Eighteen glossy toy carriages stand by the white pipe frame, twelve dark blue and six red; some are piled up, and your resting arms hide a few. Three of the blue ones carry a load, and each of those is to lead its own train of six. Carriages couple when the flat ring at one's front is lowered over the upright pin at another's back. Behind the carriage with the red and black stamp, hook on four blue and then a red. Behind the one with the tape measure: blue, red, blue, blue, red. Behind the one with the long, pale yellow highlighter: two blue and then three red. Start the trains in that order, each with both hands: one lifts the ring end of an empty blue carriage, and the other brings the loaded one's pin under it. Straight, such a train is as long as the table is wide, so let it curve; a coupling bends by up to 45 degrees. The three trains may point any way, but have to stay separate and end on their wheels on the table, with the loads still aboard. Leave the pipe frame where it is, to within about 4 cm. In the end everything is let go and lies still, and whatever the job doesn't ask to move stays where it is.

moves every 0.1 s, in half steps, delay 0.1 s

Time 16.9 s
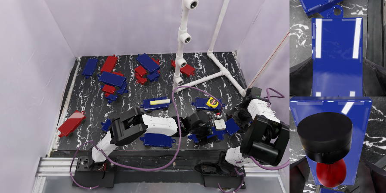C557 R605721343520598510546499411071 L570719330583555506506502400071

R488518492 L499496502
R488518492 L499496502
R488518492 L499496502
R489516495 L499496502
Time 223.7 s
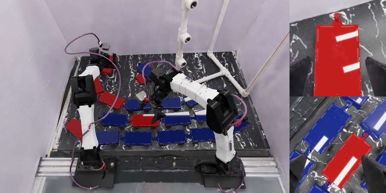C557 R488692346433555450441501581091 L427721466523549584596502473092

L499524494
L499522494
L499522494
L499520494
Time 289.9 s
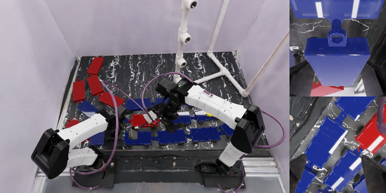C557 R510692333458585469441501581091 L440724329497600501500501400071

hold
L502504501
L500506500501500503490
L500510500
L500512500501500506490
L501510503
L501510503
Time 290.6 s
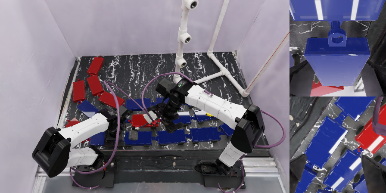C557 R510692333458585469441501581091 L440725328494600500499500400071

L501508503
L502506504
L502506504
L502506504
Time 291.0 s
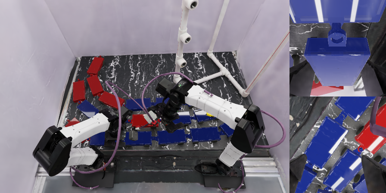C557 R510692333458585469441501581091 L440725328493600500499500400071

L501506503
L499506502
L498506499
L497506498
L496504495
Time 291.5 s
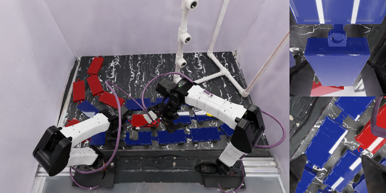C557 R510692333458585469441501581091 L440725329494600502499501400071

L496502495
L496502495
L498502496
hold
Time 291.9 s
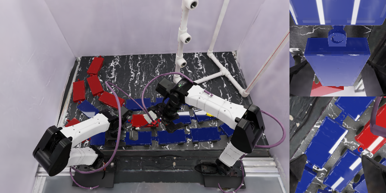C557 R510692333458585469441501581091 L440726329494600502499502400071

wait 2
L499502497499500502490
L500506496500500504490
L499508497498500506490
L499508497499498509490
L498506499500498507490
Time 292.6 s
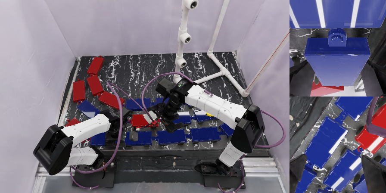C557 R510692333458585469441501581091 L440727329492600501498501400071

hold
hold
hold
hold
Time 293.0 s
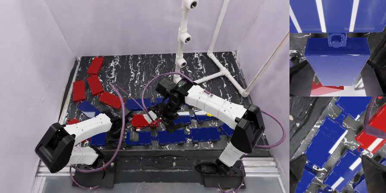C557 R510692333458585469441501581091 L440727328490600501498501400071

hold
hold
hold
hold
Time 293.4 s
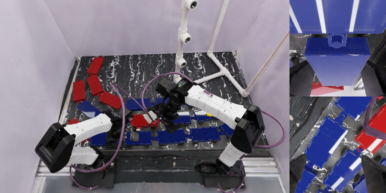C557 R510692333458585469441501581091 L440727328490599501499501400071

L500500500500500500523
L500500500500500500523
L500500500500500500520
hold
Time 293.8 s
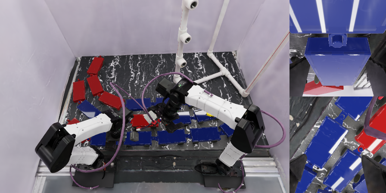C557 R510692333458585469441501581091 L440727329489599502500502400091

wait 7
R513498499502494497500 L502492501503500495500
R526498500504490493500 L503486502507500493500
R561494501510478488500 L505472503514500485500
R592490505517468480500 L504462505519500481500
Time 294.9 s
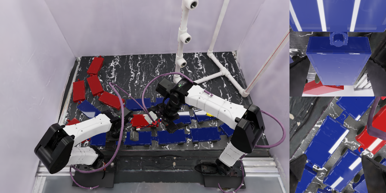C557 R511692332460586468439501579091 L440726329491600504500504400092

R618486505522458476500 L502458504519500481500
R633482504527454477500 L500458500517500485500
R625490497524454477500 L491450499506490490500
R614502493520458477500 L486436503499480490500
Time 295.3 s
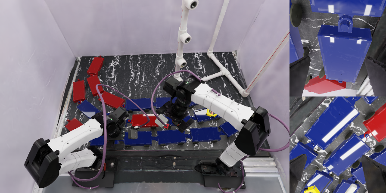C557 R523690334470591472427498568091 L441720330501599515501515401092

R584514492513468480500 L475416513495454485500
R560522496508478484500 L470402524495434475500
R540518497503486488500 L463400524493418470500
R527512498502492489500 L460404517494414465500
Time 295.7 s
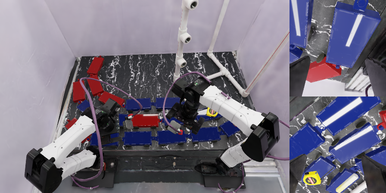C557 R533691334480595474418498557091 L436709333504599516525515404092

R520504499503496492500 L468412513497418465500
R518504497502498494500 L475422510498426466500
R518504497 L485440509501440469500
R518504497 L492454509501450472500
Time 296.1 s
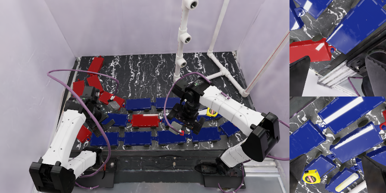C557 R534692334482595475417499555091 L428697336509598520565509424092

R517502496 L500474507502466478500
R512500496 L506484509504476483500
R508500495 L510488511505486489500
R505500496 L510488511506492490500
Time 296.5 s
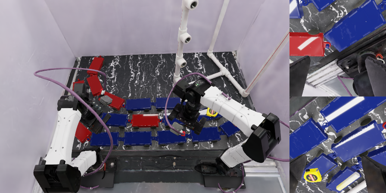C557 R536692334483596476416500555091 L426694336512597521578503437092

R502500497 L508488510505494492500
L507488512507496493500
L507488512507496493500
L507488512507498493500
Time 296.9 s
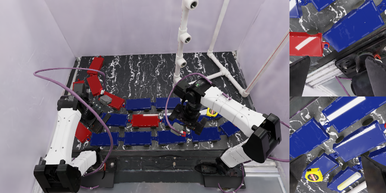C557 R537692333484596475416501555091 L426694336513597521579502438092

L507488512506498494500
L505490510507500497500
L503490509
L502494508
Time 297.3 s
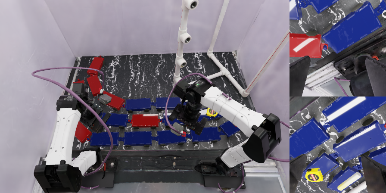C557 R537692333484596475416501555091 L427694336515596522580501439092

L501498506
L500500504
hold
hold
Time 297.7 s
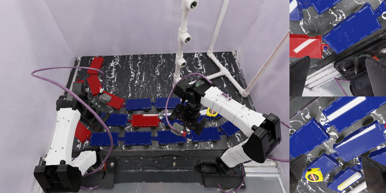C557 R537692333484596475416501555091 L427693337515596523580501439092

hold
hold
hold
hold
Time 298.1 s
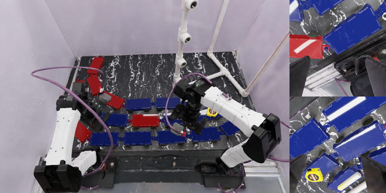C557 R537692333484596475416501555091 L427693337515596523580502440092

hold
hold
hold
hold
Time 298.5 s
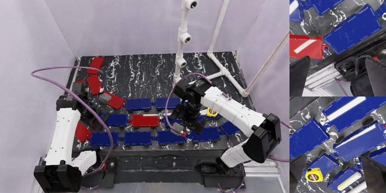C557 R537692333484596475416501555091 L427693337515596523580502440092

hold
hold
hold
hold
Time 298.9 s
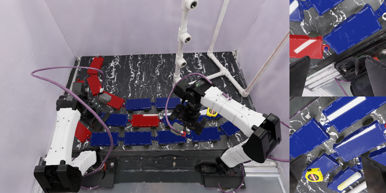C557 R537692333484596475416501555091 L427693337515596523580502440092

hold
hold
hold
hold
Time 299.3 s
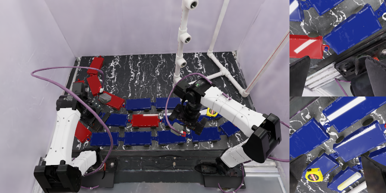C557 R537692333484596475416501555091 L427693337515596523580502440092

done
